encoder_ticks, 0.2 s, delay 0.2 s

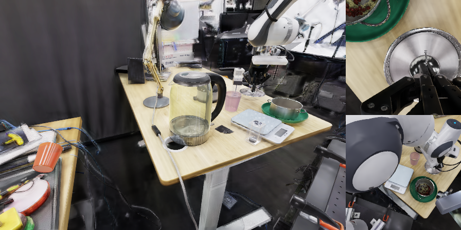R joints -28 33 -3 -110 5 142 14, 543 -317 75, 1 1 -100, 75 66 1, 4. Camera 216 525 388, 65 -58 -49, -67 -74 -1
1734,2424,2018,800,2107,3668,2212,4

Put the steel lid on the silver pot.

1751,2206,2001,616,2086,3632,2240,0
